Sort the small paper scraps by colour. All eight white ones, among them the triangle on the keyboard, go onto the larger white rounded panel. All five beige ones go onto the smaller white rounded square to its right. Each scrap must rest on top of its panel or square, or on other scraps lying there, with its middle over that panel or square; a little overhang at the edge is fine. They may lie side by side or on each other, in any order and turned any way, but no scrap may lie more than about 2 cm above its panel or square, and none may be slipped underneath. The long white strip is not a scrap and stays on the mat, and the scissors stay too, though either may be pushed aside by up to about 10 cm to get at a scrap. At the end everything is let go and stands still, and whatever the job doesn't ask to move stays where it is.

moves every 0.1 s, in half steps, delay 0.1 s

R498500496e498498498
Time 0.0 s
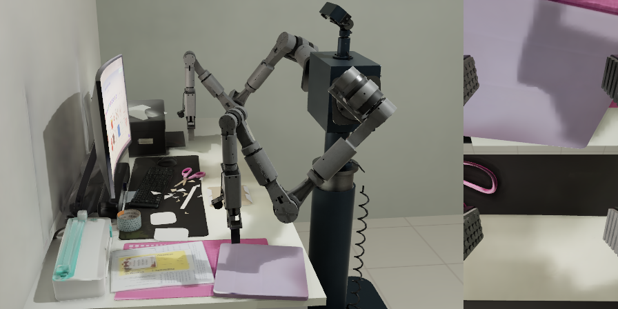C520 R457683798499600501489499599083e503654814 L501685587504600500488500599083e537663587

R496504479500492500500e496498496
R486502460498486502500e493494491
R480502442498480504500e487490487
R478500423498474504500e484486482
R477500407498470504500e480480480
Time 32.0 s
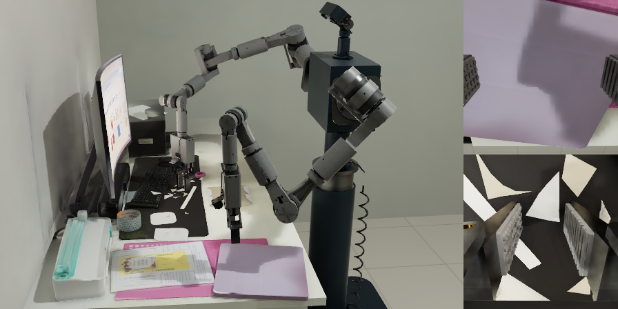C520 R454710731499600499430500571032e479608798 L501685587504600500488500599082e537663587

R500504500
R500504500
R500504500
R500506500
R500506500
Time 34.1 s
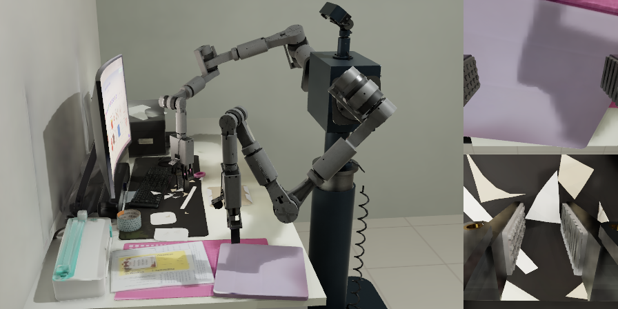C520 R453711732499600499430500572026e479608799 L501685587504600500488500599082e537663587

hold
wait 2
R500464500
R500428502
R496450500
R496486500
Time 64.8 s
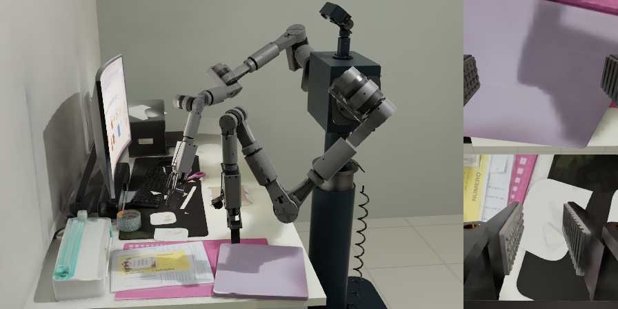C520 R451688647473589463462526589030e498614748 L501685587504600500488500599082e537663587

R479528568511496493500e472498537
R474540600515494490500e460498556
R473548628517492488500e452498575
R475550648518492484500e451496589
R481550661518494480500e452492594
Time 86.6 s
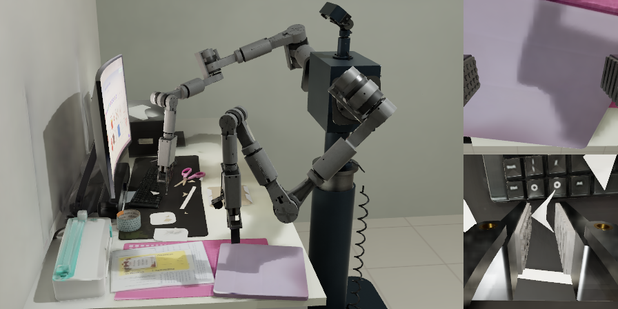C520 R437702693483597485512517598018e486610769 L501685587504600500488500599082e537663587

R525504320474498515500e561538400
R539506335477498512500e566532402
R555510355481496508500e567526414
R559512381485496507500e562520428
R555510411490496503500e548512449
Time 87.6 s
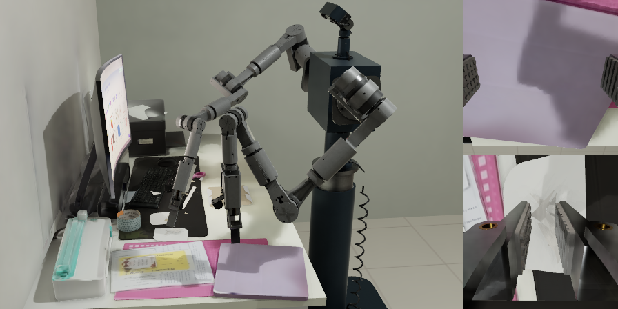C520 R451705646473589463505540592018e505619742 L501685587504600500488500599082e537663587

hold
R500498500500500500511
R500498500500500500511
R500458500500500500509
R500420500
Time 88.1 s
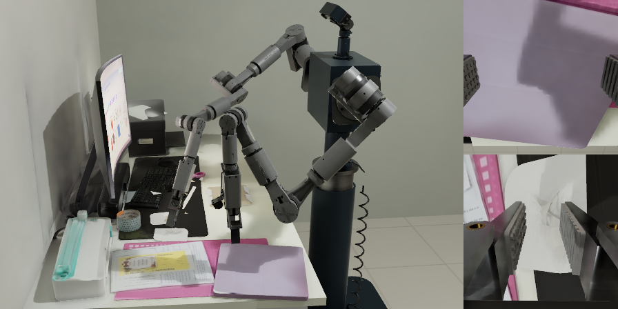C520 R451704647473589463506539592027e505619743 L501685587504600500488500599082e537663587

R494404497
R496402498
R496402500
R496402498e475442505
R496444500e483458504
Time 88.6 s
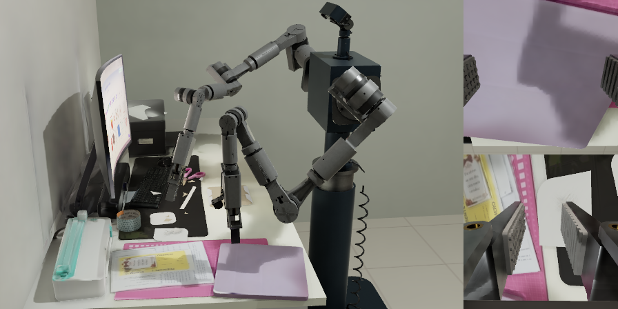C520 R451680647473589463506540592028e500612746 L501685587504600500488500599082e537663587

R494482501
hold
hold
hold
R491498509e493500509
R466500533498500502500e476504536
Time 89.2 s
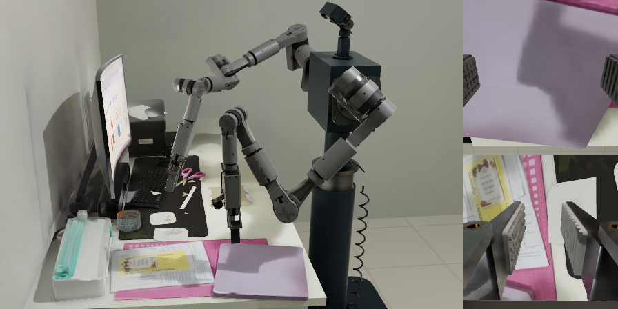C520 R450674646473588462505540591028e495608750 L501685587504600500488500599082e537663587

R440504570498502504500e454510574
R428516611e438514610
R434534648504500502500e435514642
R457558685510498499500e441512667
R494580715515496491500e455506682
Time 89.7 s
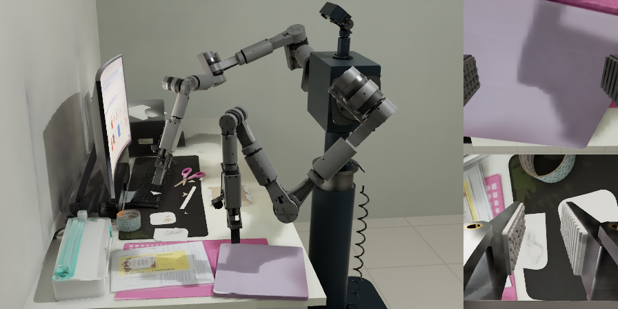C520 R437681677472589464504539592028e485609777 L501685587504600500488500599082e537663587

R534594733520496486500e473498688
R570598740522496480500e491488682
R597592729523498474500e505480663
R606572704521500474500e516476636
R594548657514500477500e518478602
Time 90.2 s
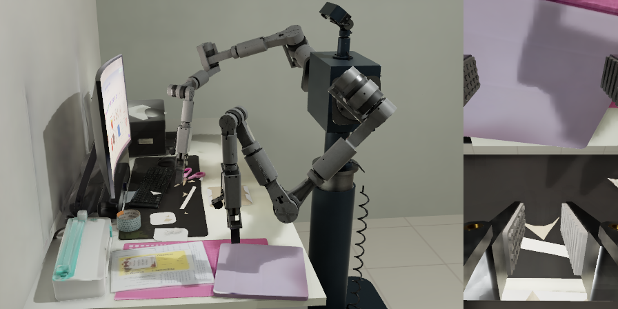C520 R454703730489597479506522597028e480608815 L501685587504600500488500599082e537663587

R559526595510500485500e514486562
R520510538505502494500e506494523
R503502506
hold
hold
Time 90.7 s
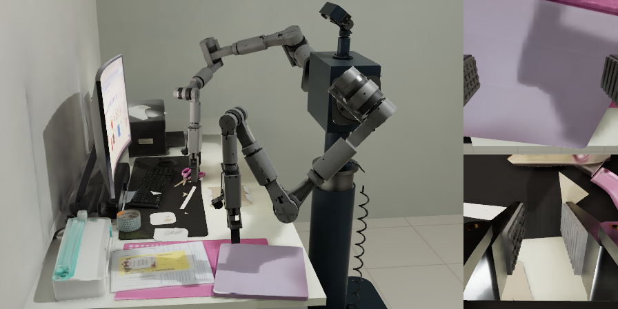C520 R464708747498599484509516598028e482605828 L501685587504600500488500599082e537663587

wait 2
R498500500
R496502500
R494502499
R494502499
R496502500
R496500500
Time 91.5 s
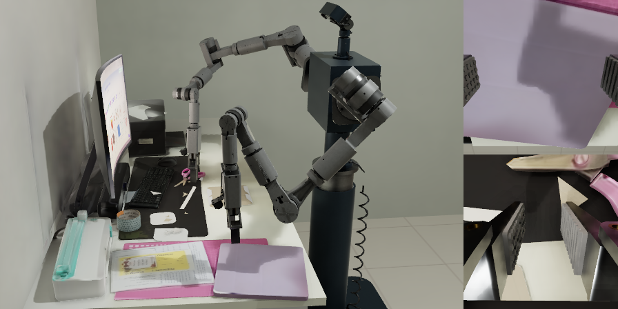C520 R463708747498599485509515598028e482606828 L501685587504600500488500599082e537663587

R494500499
R494502499
R494502499
R494500499
R496500500
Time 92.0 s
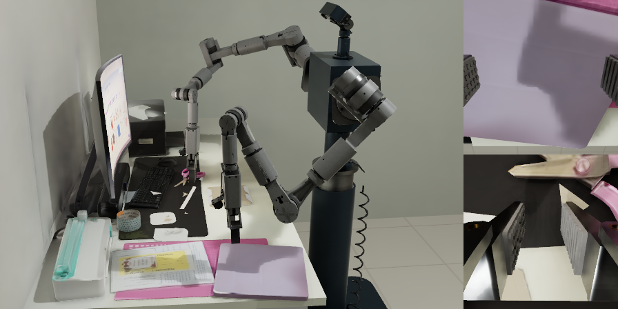C520 R462708747498599485509516598028e482606827 L501685587504600500488500599082e537663587

R496502500
R494502499
R494502499
R496502500
hold
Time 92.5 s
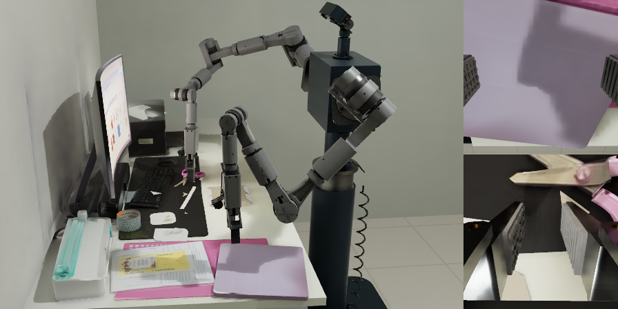C520 R460709747498599485509516598028e482606827 L501685587504600500488500599082e537663587

hold
R500504500
R500506500
R498504500
R498504500
R500506500
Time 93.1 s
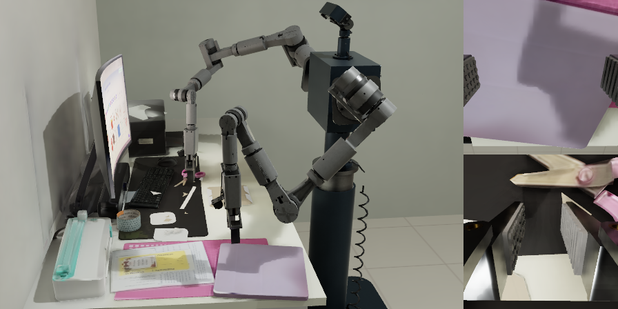C520 R460710747498599484509516598028e482607826 L501685587504600500488500599082e537663587

R500506500
R500504500
R500500500
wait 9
R507502491
R514502481
R517500476
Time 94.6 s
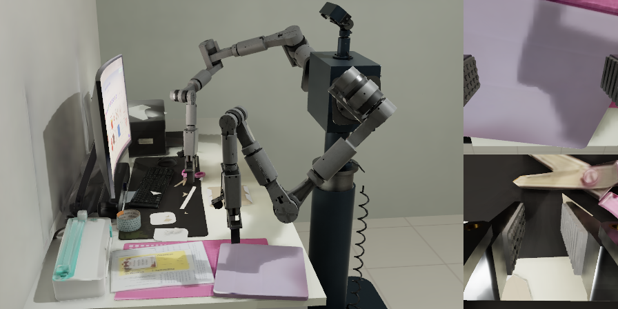C520 R460710745497599484509516598028e482607826 L501685587504600500488500599082e537663587

R514500481
R507500493
R502500498
R502454500
R502406500
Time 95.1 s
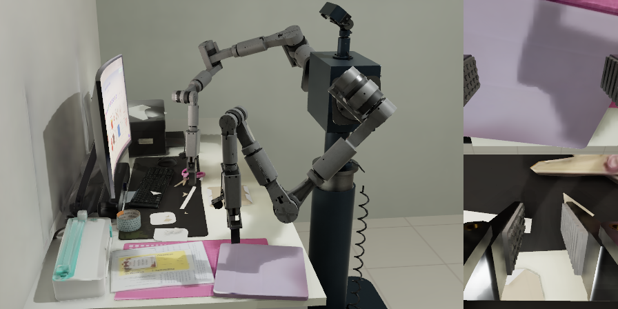C520 R465708743499599485508515598028e481606824 L501685587504600500488500599082e537663587

R494432497
R494478497
hold
hold
hold
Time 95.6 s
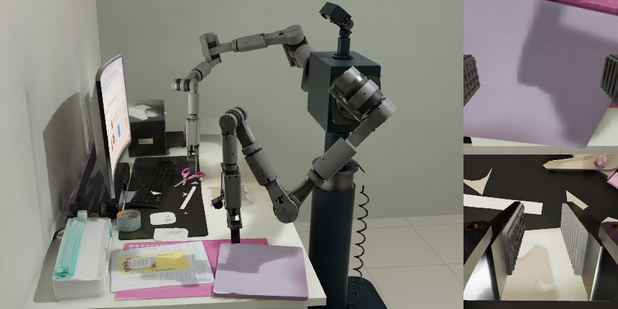C520 R463698742498599484509516598028e481601825 L501685587504600500488500599082e537663587

R500502500500498500500e500500498
R500504502502490502500e498502496
R500508504504480502500e499504492
R500514502506470503500e497506488
R500516504506462505500e498508484
R502518504508456505500e498508484
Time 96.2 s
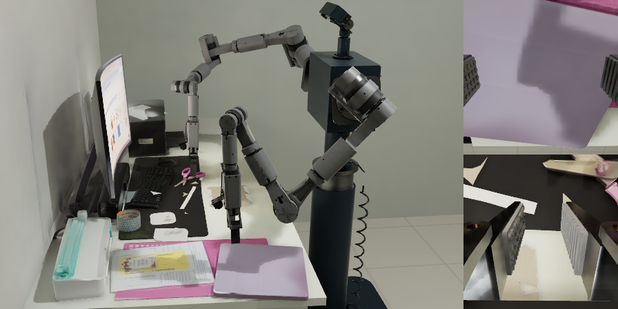C520 R463701743498599487486513598028e480602823 L501685587504600500488500599082e537663587

R501520508510454505500e498508482
R501520506508452503500e498508482
R501520506508450503500e498508482
R501520506508452503500e498508480
R501518506508454501500e498508482
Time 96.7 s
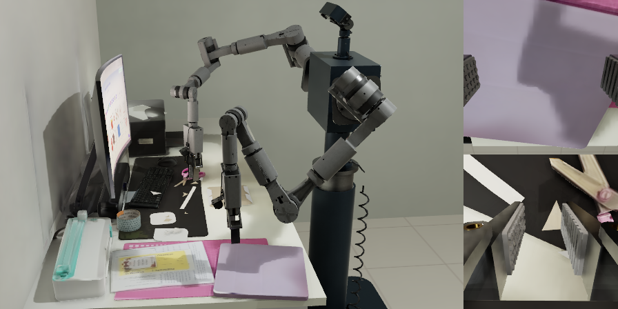C520 R463706745499600494448505585028e480604819 L501685587504600500488500599082e537663587

R499514506508460501500e498506484
R502512504506468501500e499504486
R502508502504476500500e499504490
R500504502502486500500e501502494
Re500502498
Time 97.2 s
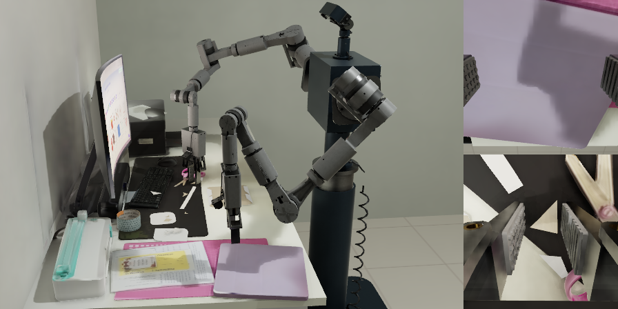C520 R463709746499600499424500565028e479605815 L501685587504600500488500599082e537663587

hold
hold
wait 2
R502502500500498500505
R504502502500498500505
R502502504
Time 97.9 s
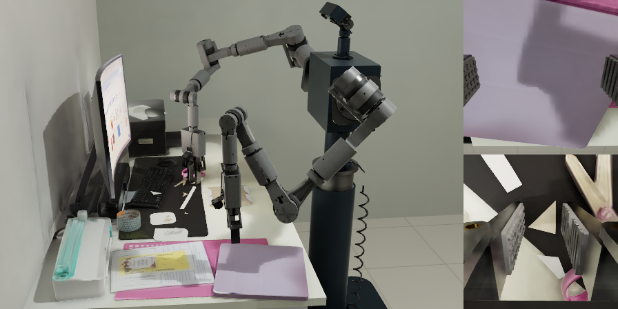C520 R463709746499600499423499564030e479605815 L501685587504600500488500599082e537663587

R502504504500498500500
R504502502
R504502502500496500500
R502502504
R502502504
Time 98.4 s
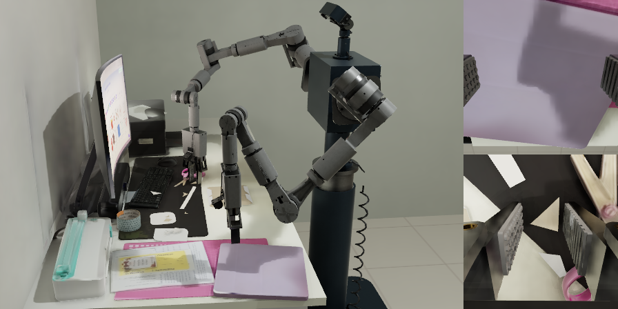C520 R464709747499600500422499562031e480606815 L501685587504600500488500599082e537663587

R504502504
R504504502500498500500
R504504504
R504502504500496500500
hold
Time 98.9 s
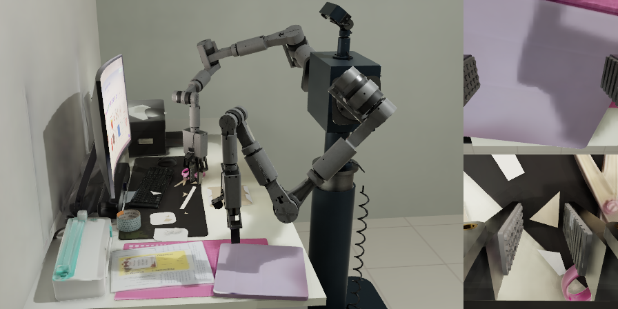C520 R465710748499600500421499561031e480606816 L501685587504600500488500599082e537663587

R500504500
R500506500
R502506500
R502504500
R500504500
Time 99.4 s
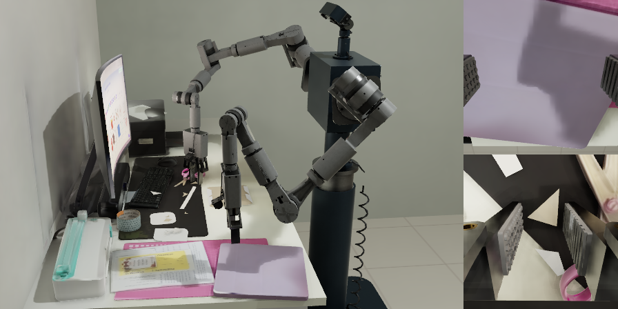C520 R465711748499600500420499561031e480606817 L501685587504600500488500599082e537663587

R500506500
R500506500
R500500500
hold
hold
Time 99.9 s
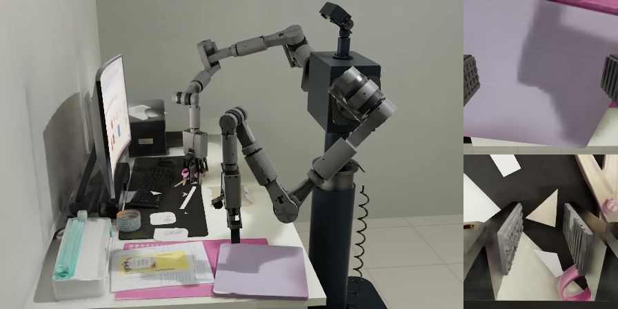C520 R465711748499600500420499560031e480606817 L501685587504600500488500599082e537663587

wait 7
R500500500500500500493
R500500500500500500493
R502502500500500500494
hold
hold
hold
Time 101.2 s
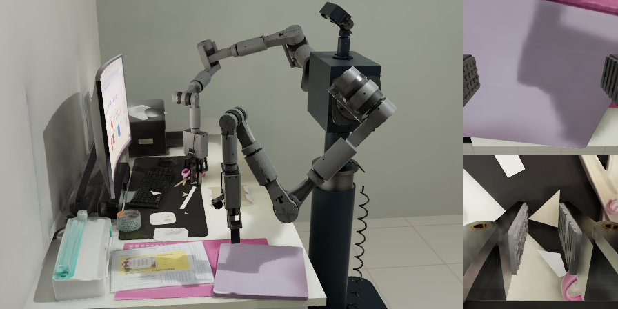C520 R465711748499600499420499560023e480606817 L501685587504600500488500599082e537663587

R500464500
R500428500
R496450500
R496486500
hold
hold
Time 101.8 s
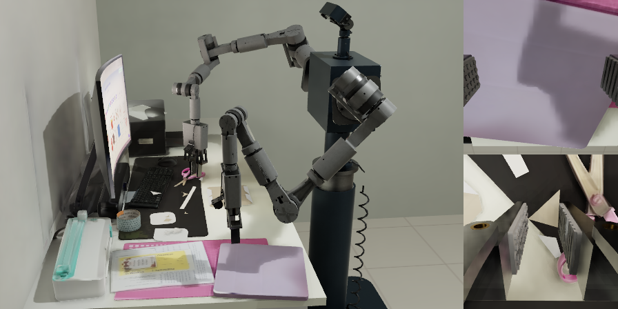C520 R465702747499600499420499560023e479602815 L501685587504600500488500599082e537663587

hold
R488498483498498504500e499504492
R452494437491494511500e497518468
R414484381484490518500e497534435
R392474336477488526500e500546407
R388466316475488528500e508552386
R398468317479490524500e520554369
